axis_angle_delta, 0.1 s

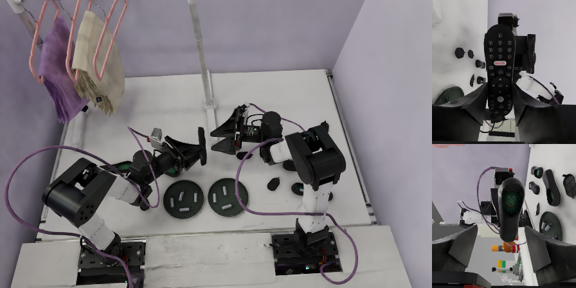R 316 -36 166, 16 99 -1, -2 -1 -100, 79. L 288 19 151, 62 -78 -6, 4 -4 100, 41. Camera -166 -26 967, 50 -1 -86, -5 -100 -1

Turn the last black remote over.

right position: -0.1 2.7 0.0; rotation: 0.33 -0.92 0.20 2.1; gripper: 8.0
left position: -0.7 -0.1 1.6; rotation: -0.74 -0.60 -0.29 3.7; gripper: 2.6
